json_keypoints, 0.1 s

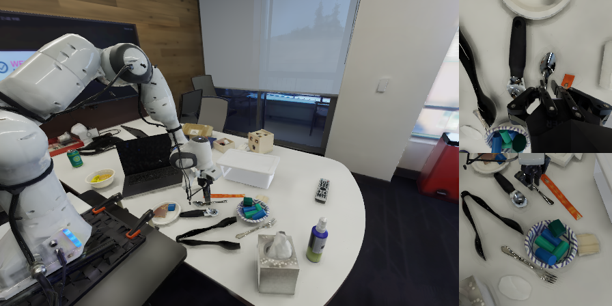R 503 -127 19, 0 0 -100, 77 64 0, 25. Camera -64 -622 671, 75 47 -46, 51 -86 -4
{"arm": {"points": [503.1, -126.6, 138.7, 486.2, -141.0, 18.6, 520.7, -112.2, 18.7]}}

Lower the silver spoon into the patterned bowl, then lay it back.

{"arm": {"points": [502.8, -125.8, 193.0, 483.5, -141.8, 73.2, 520.8, -110.7, 72.9]}}
